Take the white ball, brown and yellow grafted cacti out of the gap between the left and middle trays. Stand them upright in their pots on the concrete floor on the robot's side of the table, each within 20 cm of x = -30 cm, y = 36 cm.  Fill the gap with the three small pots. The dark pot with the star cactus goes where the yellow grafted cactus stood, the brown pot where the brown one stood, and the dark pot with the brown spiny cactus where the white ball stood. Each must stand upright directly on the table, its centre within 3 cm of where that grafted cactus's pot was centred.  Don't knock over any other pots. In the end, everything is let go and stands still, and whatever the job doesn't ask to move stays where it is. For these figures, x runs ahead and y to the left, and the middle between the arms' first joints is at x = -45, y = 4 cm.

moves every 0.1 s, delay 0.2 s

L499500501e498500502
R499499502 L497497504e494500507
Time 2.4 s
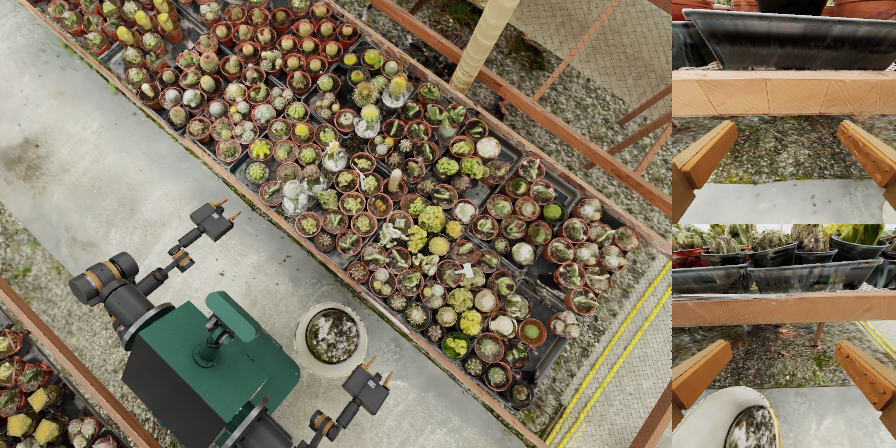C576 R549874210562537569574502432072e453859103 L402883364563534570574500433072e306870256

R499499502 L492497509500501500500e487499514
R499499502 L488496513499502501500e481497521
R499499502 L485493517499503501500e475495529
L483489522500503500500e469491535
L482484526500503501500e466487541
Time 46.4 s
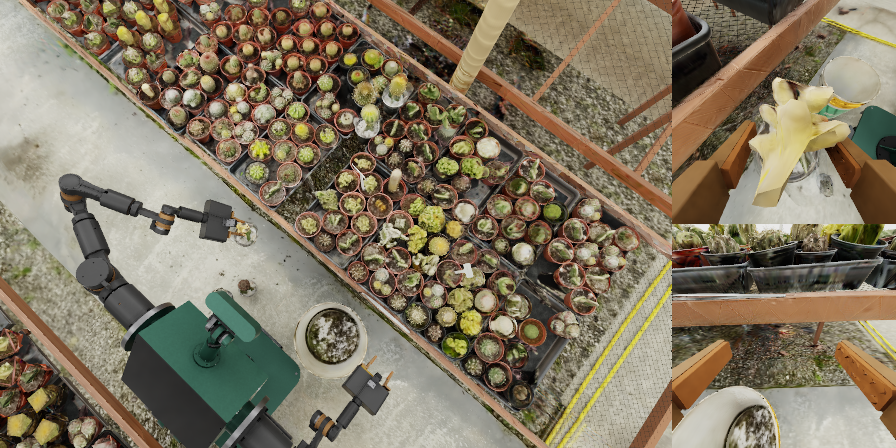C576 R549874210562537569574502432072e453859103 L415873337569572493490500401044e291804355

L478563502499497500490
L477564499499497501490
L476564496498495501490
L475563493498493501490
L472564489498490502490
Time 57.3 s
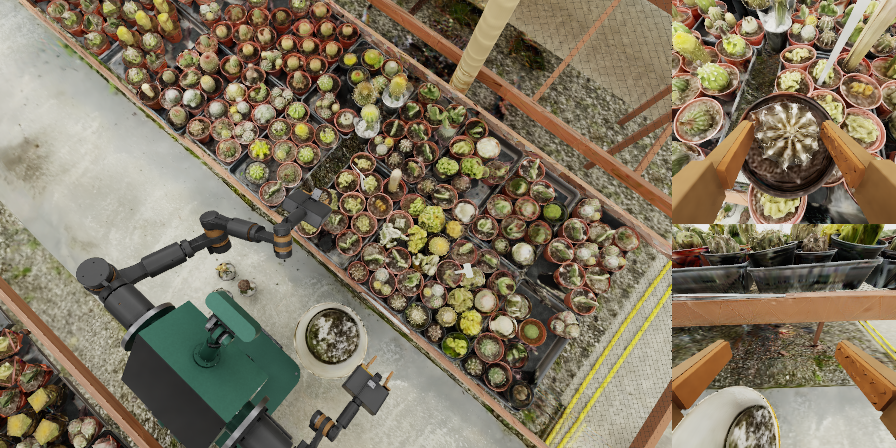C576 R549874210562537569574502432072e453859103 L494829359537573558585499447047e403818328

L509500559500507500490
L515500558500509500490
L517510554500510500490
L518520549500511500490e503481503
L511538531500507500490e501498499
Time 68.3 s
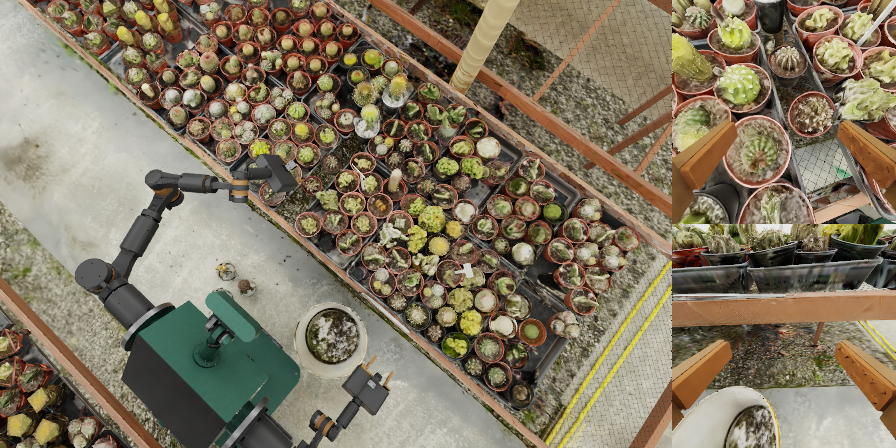C576 R549874210562537569574502432072e453859103 L468841385553578533553499415072e357810362

L460482524
L471487518
L480491513
L491495506
L498498502
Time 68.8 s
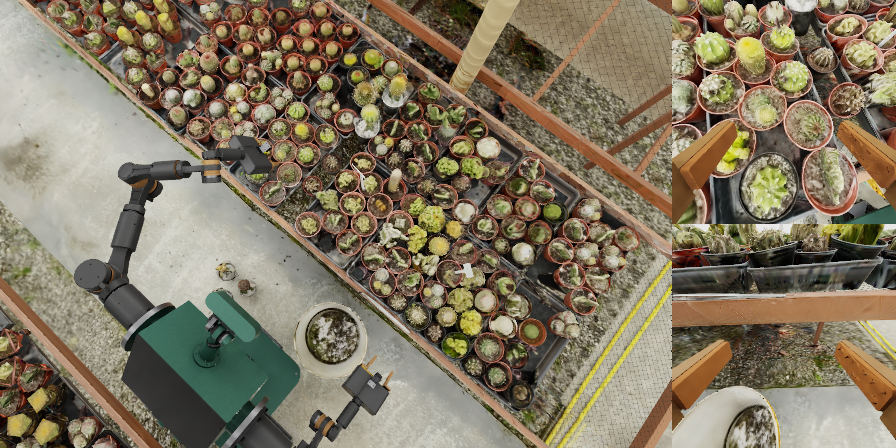C576 R549874210562537569574502432072e453859103 L449833397553578534554500416072e339805366

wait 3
R501501498e501499498
R504502493e505497492
R509502487498501499500e511495485
R514503480497501498500e517491478
R518502475497500498500e522487472
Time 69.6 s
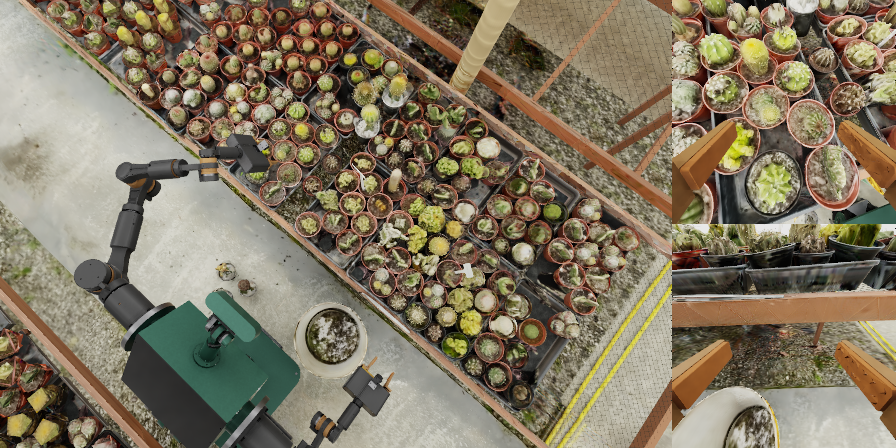C576 R550873209562537569574502432072e455858101 L447832398553578534554500416072e338805367

R523501471496500497500e527483467
R526497469496500496500e533477463
R529493468495499496500e538471461
R531488469495498496500e543465461
R532482473496497496500e547459462
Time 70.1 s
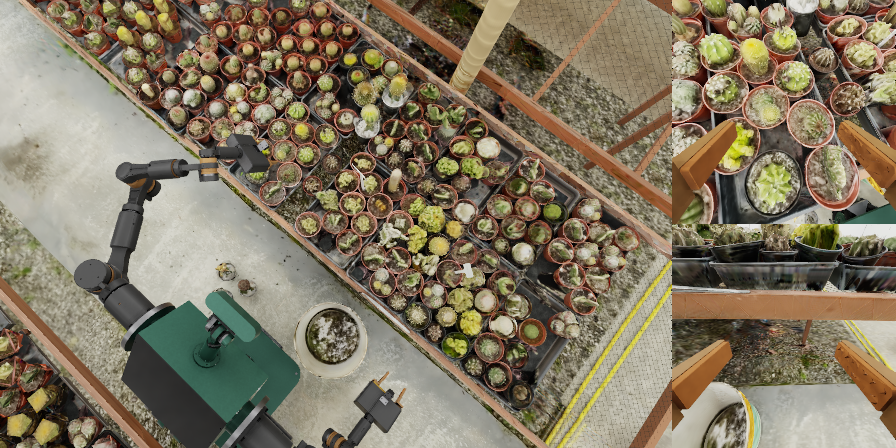C576 R562873195565538566573495432072e468849085 L447832398553578534554500416072e338805367

R531478478496495496500e551452466
R530473485496494496500e554447471
R529470492495493497500e557442478
R525468501496491498500e558439485
R520467511496489499500e558436494
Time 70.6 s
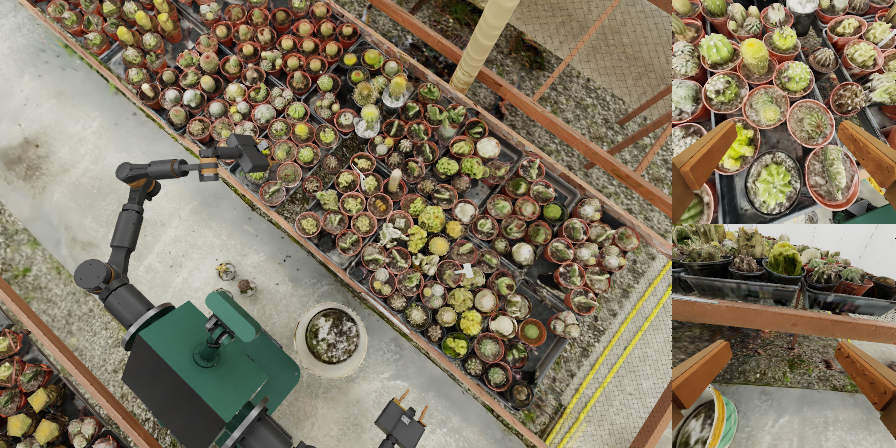C576 R578862184562538569577487438072e494825068 L447832398553578534554500416072e338805367

R515468519495488499500e559435503
R509468528496488501500e558435512
R503472534495487502500e555438521
R497476539494486503500e552441529
R490480543494487504500e548445535
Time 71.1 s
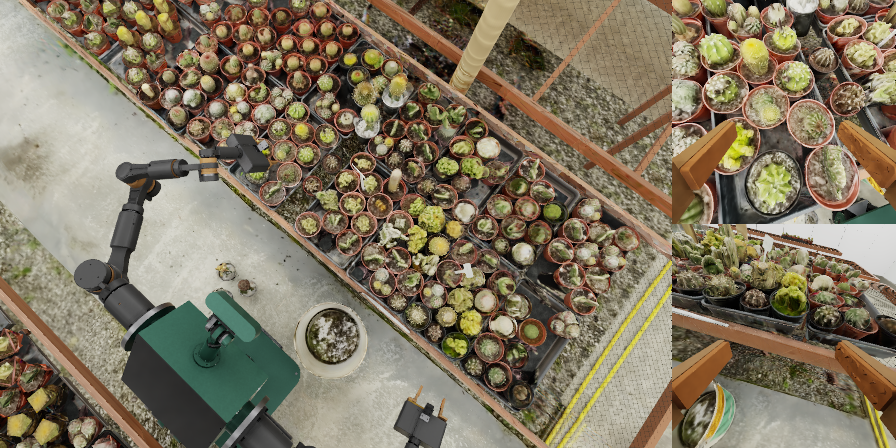C576 R585843195544544578589485458072e526790070 L447832398553578534554500416072e338805367

R484484545494487505500e544449541
R479489545494488505500e539455544
R477493543494489505500e533461546
R473497540493489506500e528467546
R472499536494491506500e523472544
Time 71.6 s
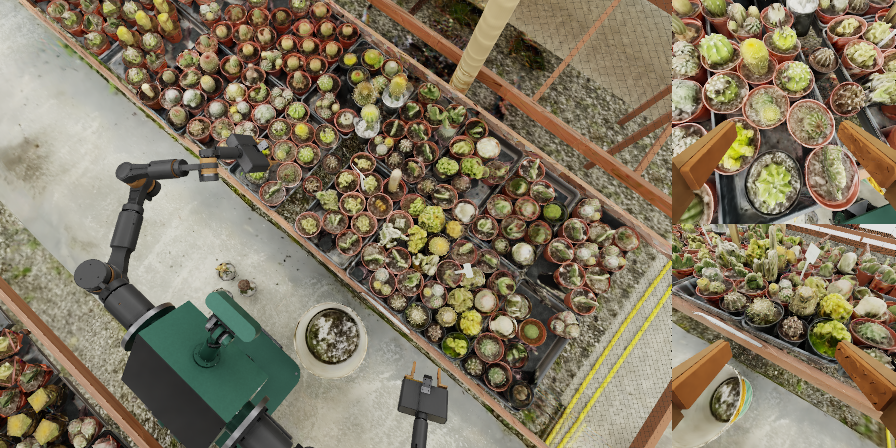C576 R577836218522555580598491480072e548765089 L447832398553578534554500416072e338805367

R474500531494492504500e518477540
R475502526495493504500e514482536
R479502521496494503500e510487529
R484502514497496502500e507491521
R491501508e504495512
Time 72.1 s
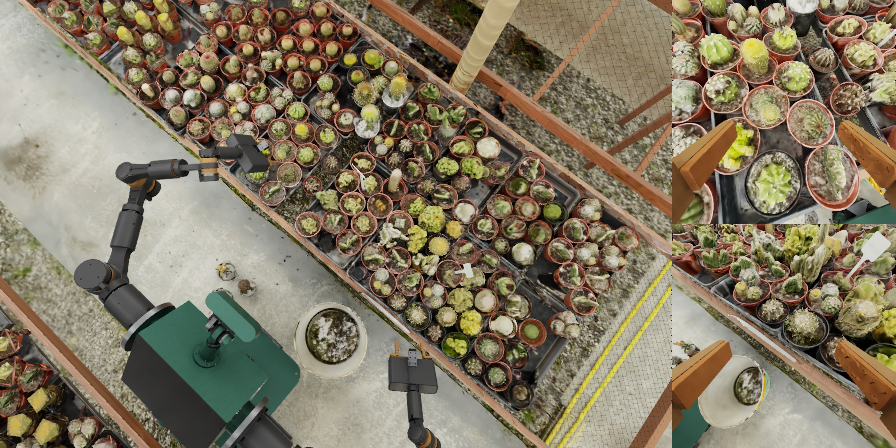C576 R565836232507564577600498493072e557754107 L447832398553578534554500416072e338805367

R497500503e502499504
hold
hold
hold
hold
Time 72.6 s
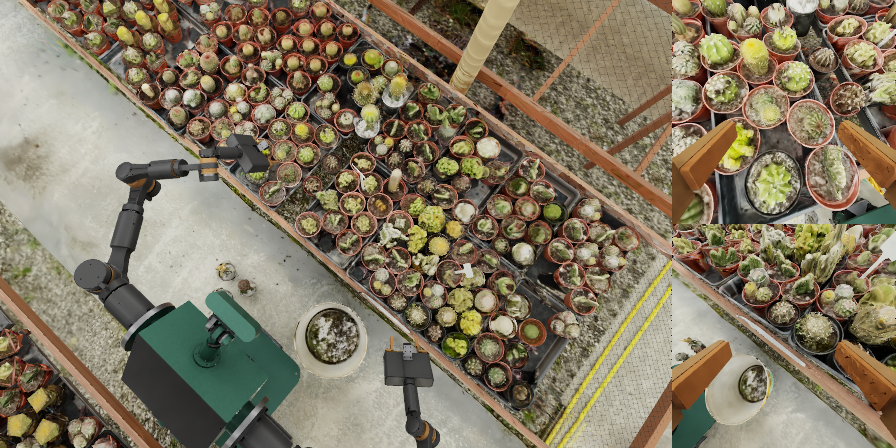C576 R562836235504565576600499496072e560751114 L447832398553578534554500416072e338805367

R500507512499500501490
R500515524499500501490
R498523536499500500495
R497527544
R496522535498499500500
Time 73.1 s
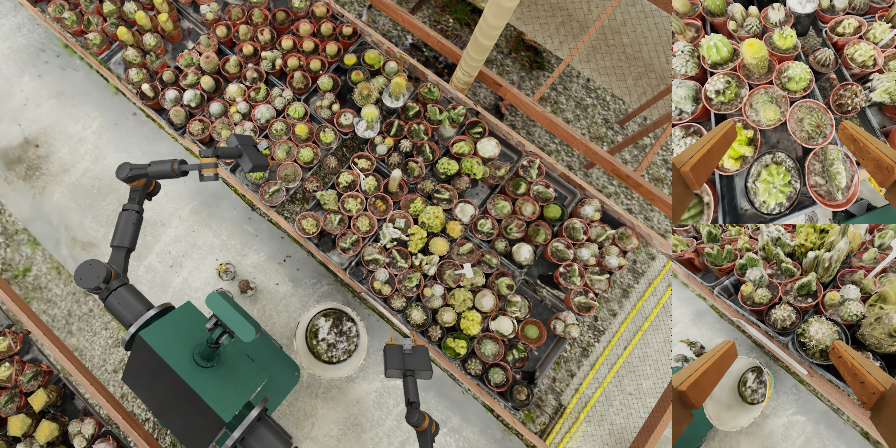C576 R562841244504566575600500495064e563752123 L447832398553578534554500416072e338805367

R497516524
R500508513
R499503504
hold
hold
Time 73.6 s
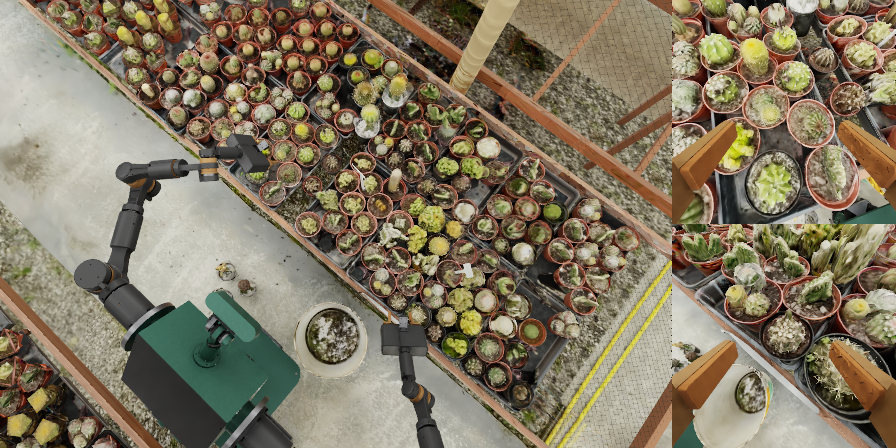C576 R561848255503567574600499496064e569755141 L447832398553578534554500416072e338805367

hold
R501508507
R501516513
R500519515
R501519516
R501516514
R500512511
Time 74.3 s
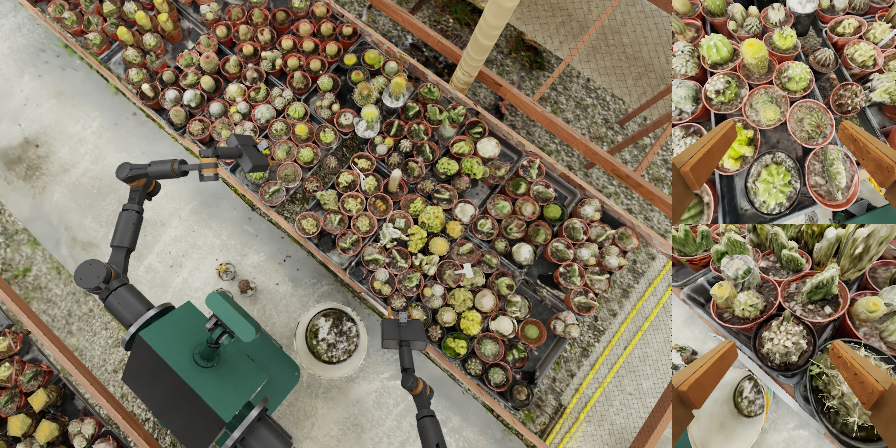C576 R562855261504567574600500495064e571759146 L447832398553578534554500416072e338805367

R499510509
R500510508
R500506505500500501460
R500502502500500501460
R500500500500500500460
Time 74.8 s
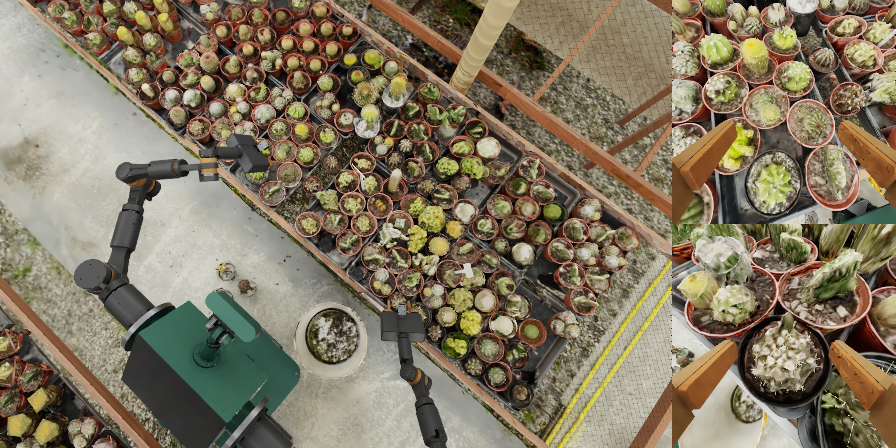C576 R562860266503567574600500495059e572764152 L447832398553578534554500416072e338805367

R500499500500500500460
R500499500500500500460
R500500500500500500460
R499489499
R498479498
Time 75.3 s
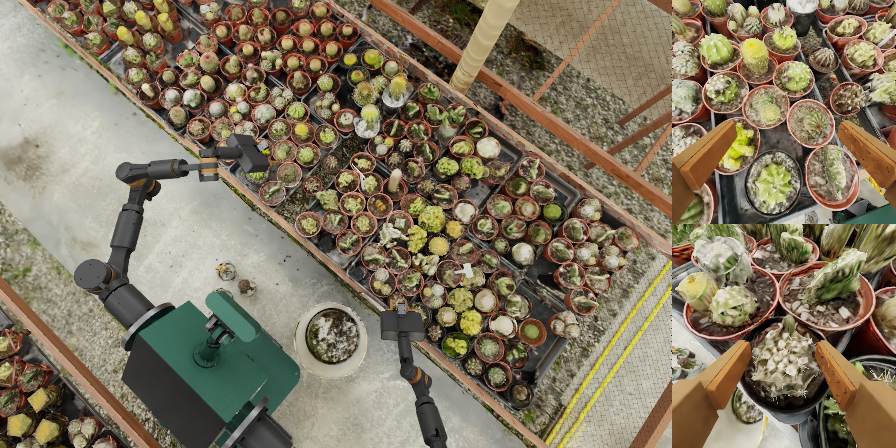C576 R562860266503567574600500496044e572763152 L447832398553578534554500416072e338805367

R498464498
R498453498
R498446498
R498445497
R499455498
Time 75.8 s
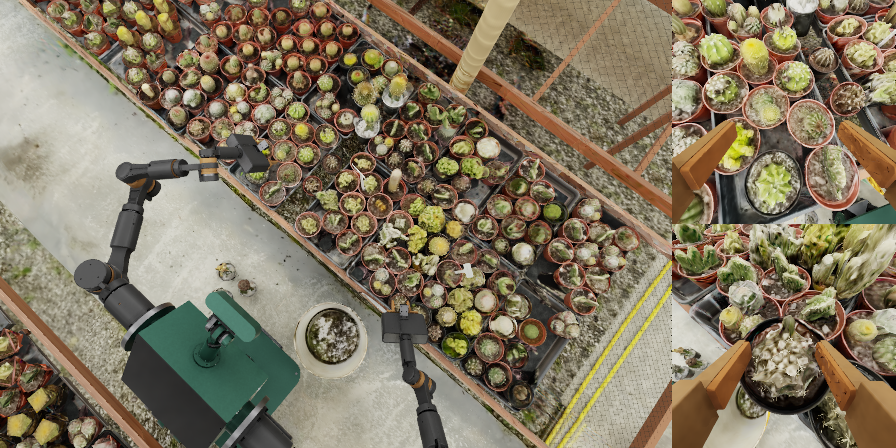C576 R561842264503567574600501495044e567751148 L447832398553578534554500416072e338805367

R499467499
R499484500
R500495501
hold
hold
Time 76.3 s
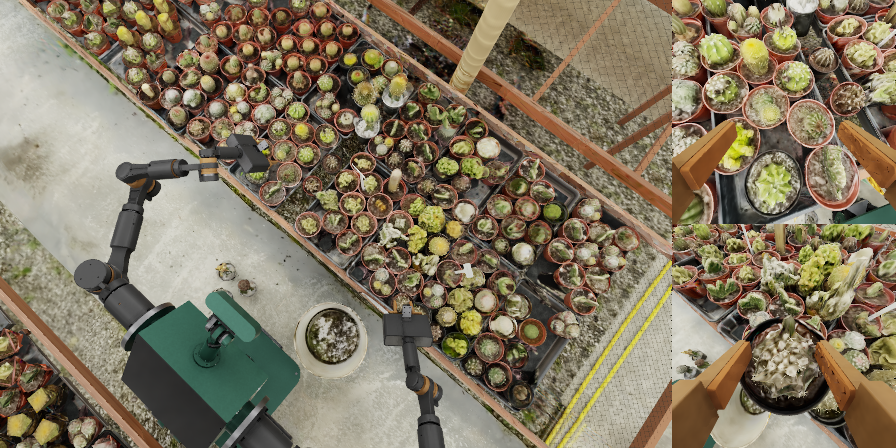C576 R561828264503567574600500496044e561739145 L447832398553578534554500416072e338805367

R490499509500499500490
R480499518500498500490
R467500529500496499490
R459500537500495499490
R454500541500494500490
R453499541500494500490
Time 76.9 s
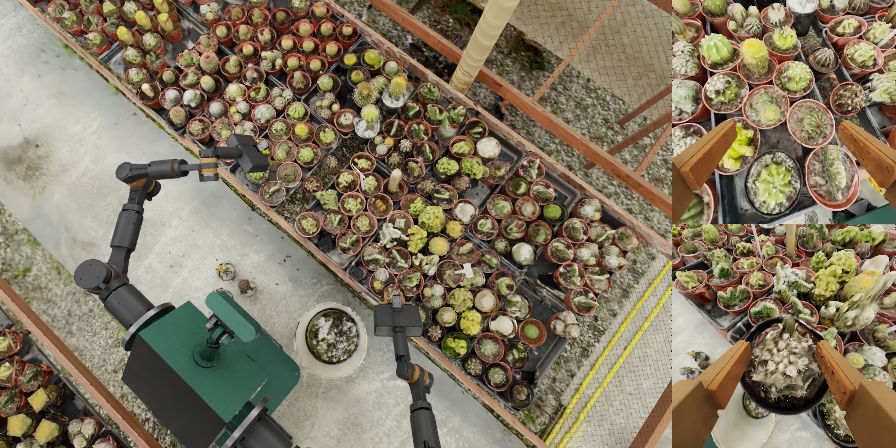C576 R551828273501567574600500499044e559737155 L447832398553578534554500416072e338805367

R454500541500494500490
R454500542500495500490
R454500542500495500490
R454499542500495499490
R455500543500496499490
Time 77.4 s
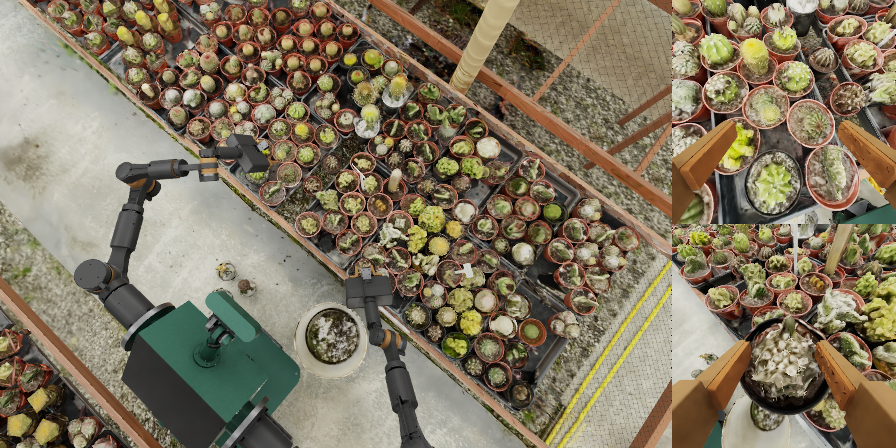C576 R525827297493567574600500509044e548734183 L447832398553578534554500416072e338805367

R455500544500497500490
R455501544500497500490
R456501545
R457501545500498500490
R457501546
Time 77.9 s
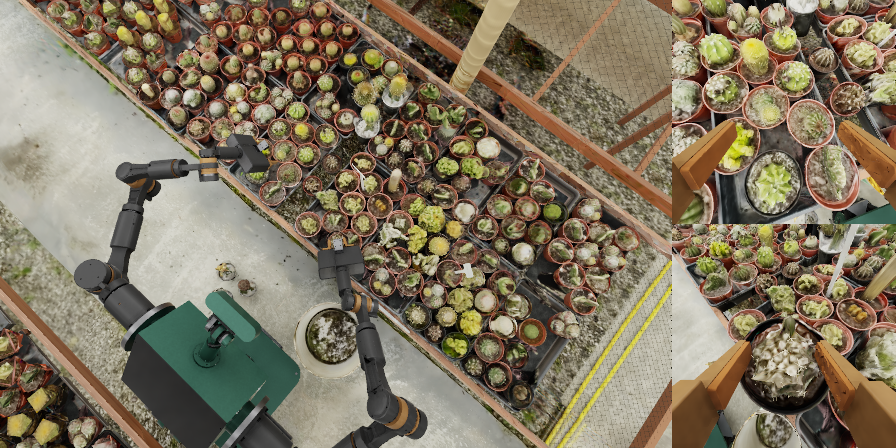C576 R504827318490567574599500514044e533735204 L447832398553578534554500416072e338805367

R458501546
R457501546500498499490
R458501546
R457501546
R459511544
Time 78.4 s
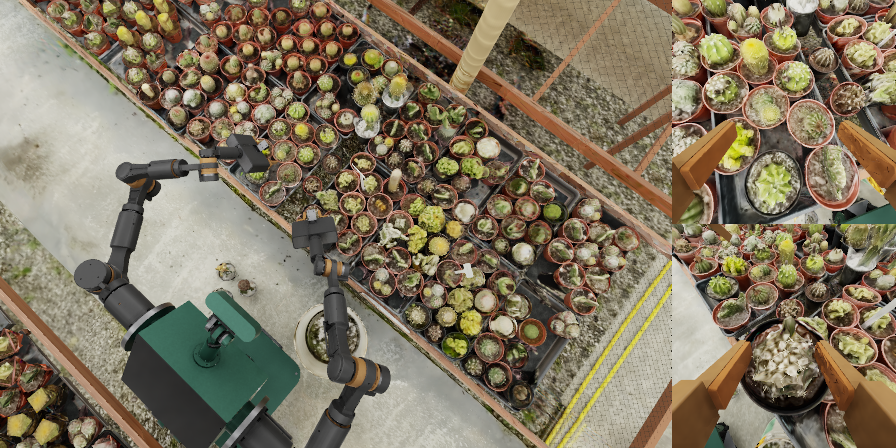C576 R483827343488567573599500516043e511743223 L447832398553578534554500416072e338805367

R462520541
R476539527
R488554513
R496555505
R498546502
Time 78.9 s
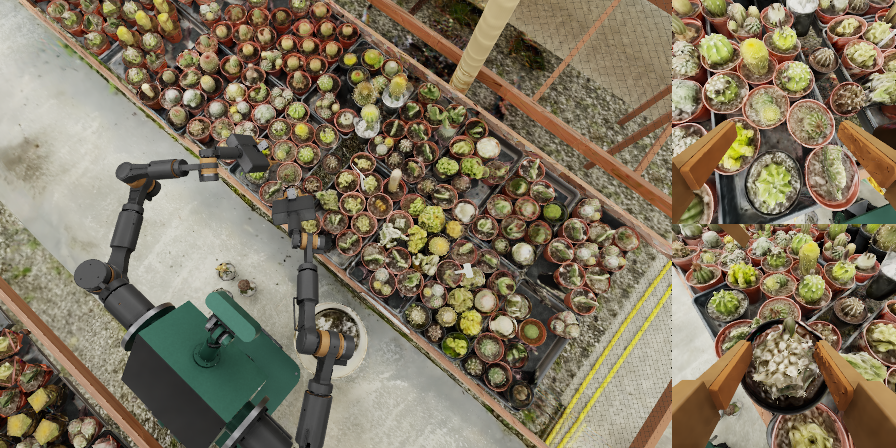C576 R467843362488567573599500515043e492766237 L447832398553578534554500416072e338805367

R500533501
R500521500
R499516500
R499514500
R500508500500499500516
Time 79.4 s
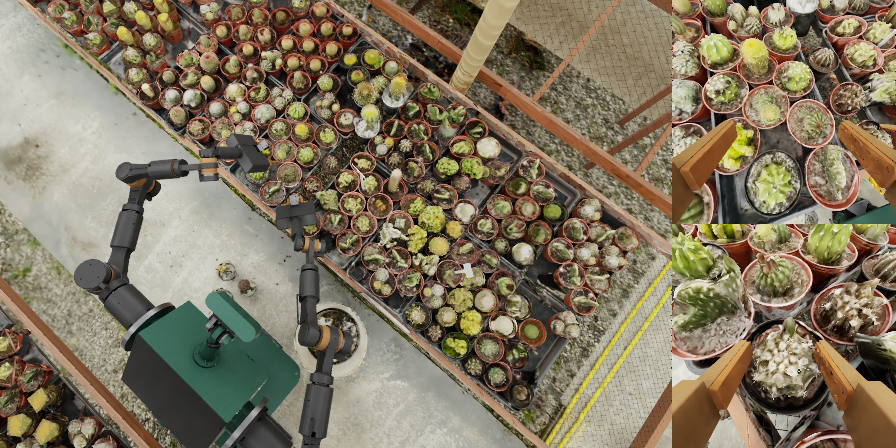C576 R467858363488567573599501515042e492781239 L447832398553578534554500416072e338805367

R500504500500499500516
R500501500500500501513
hold
hold
hold
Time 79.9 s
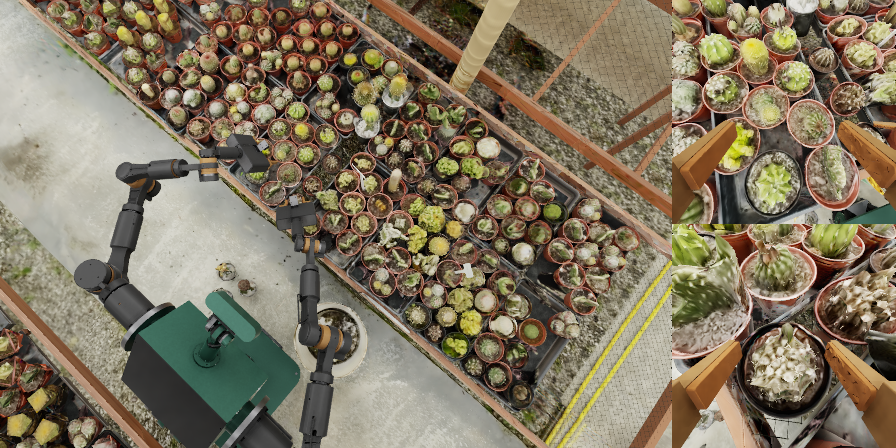C576 R467860363487567573599501516058e493781239 L447832398553578534554500416072e338805367

hold
R501487496
R501474492
R504461482500500499515
R507455471500500499515
R510460461500500500507
R511469456
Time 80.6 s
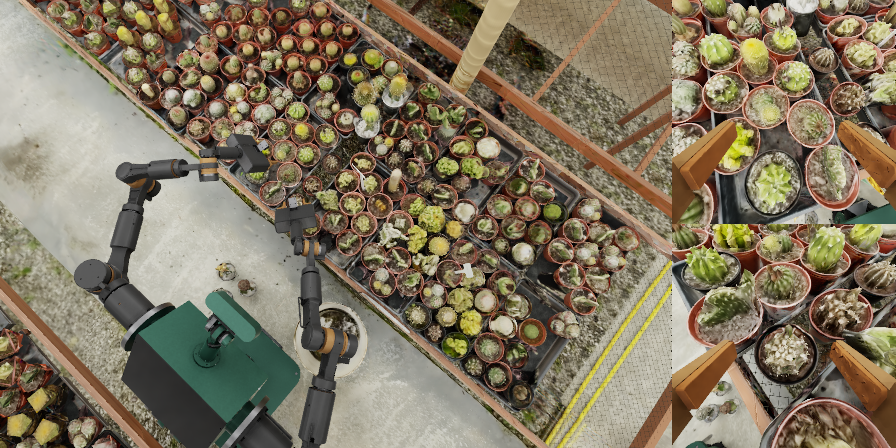C576 R467850356487567573599500517069e496768237 L447832398553578534554500416072e338805367

R509479465
R506485476
R503493488
R501498497
hold
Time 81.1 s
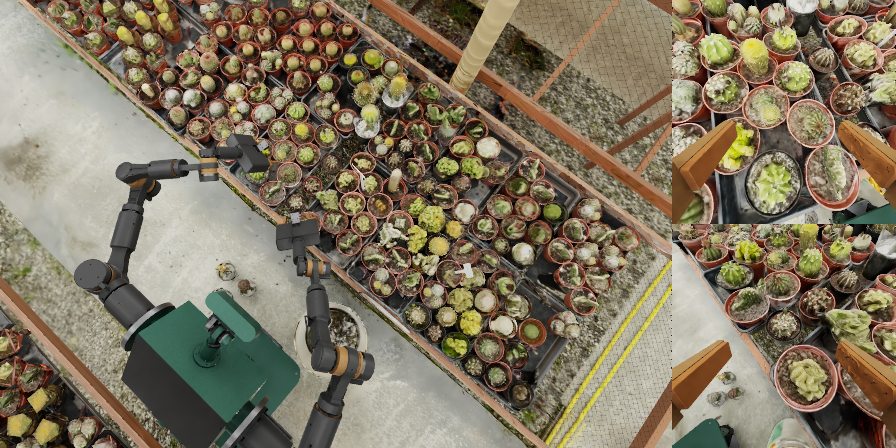C576 R470838339487568572599501517073e504745227 L447832398553578534554500416072e338805367

hold
hold
hold
hold
hold
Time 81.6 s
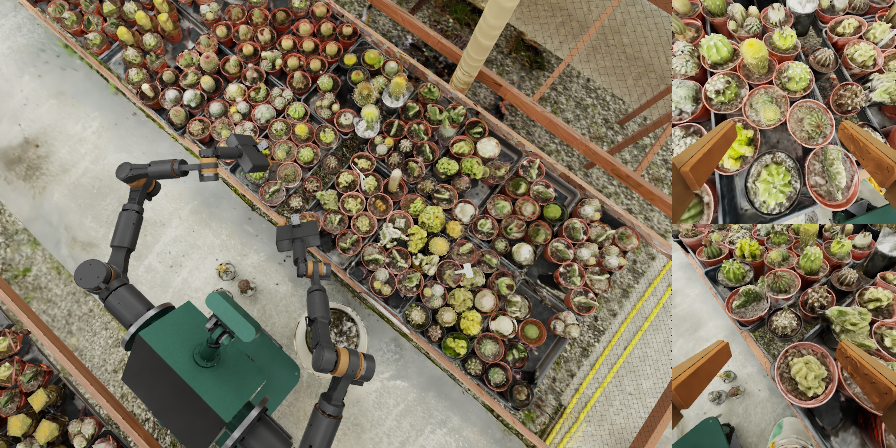C576 R471837339487568573599501517073e504745227 L447832398553578534554500416072e338805367

hold
hold
hold
hold
hold
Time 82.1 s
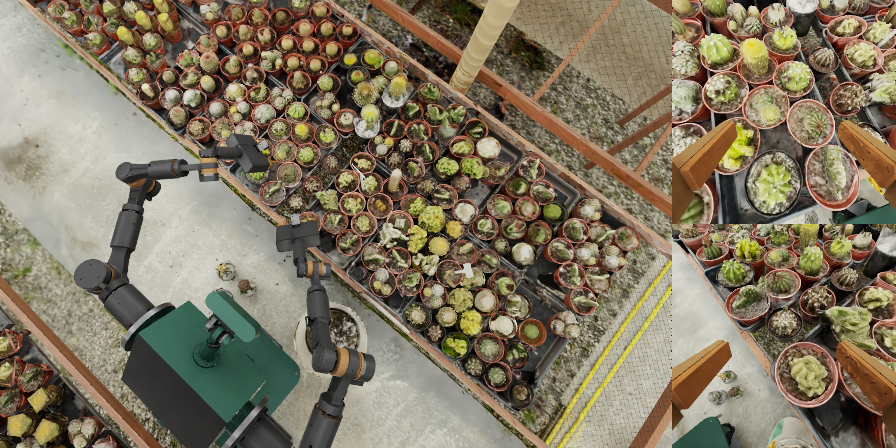C576 R471837339487568573599501517073e504745227 L447832398553578534554500416072e338805367

hold
hold
hold
hold
hold
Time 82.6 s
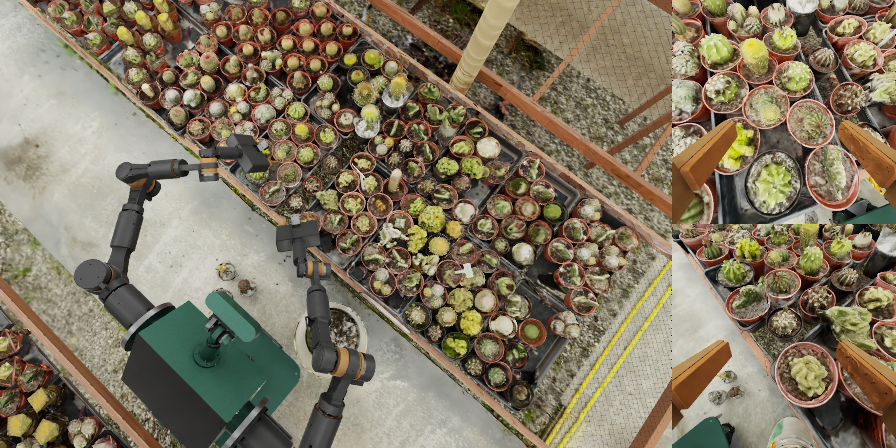C576 R471837339487568573599501517073e504745227 L447832398553578534554500416072e338805367

done
